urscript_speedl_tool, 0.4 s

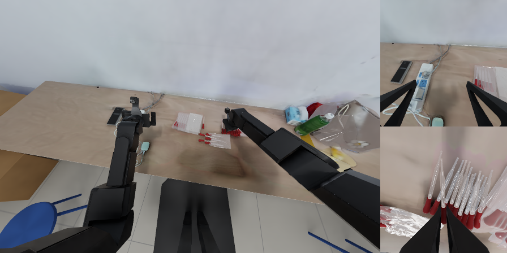R 246 620 330, 1 100 -1, 98 0 18, 9. L -247 446 335, -9 54 84, 99 13 2, 99. Base. Camera 643, -1 87 50, 100 1 0

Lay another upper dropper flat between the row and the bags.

speedl(in_tool([0.005, -0.001, -0.003, 0.00, 0.02, -0.01]), a=5) # right
rq_move(255) # right
speedl(in_tool([0.000, 0.000, 0.000, 0.00, 0.00, 0.00]), a=5) # left
rq_move(3) # left
set_base([0.000, 0.000, 0.000])
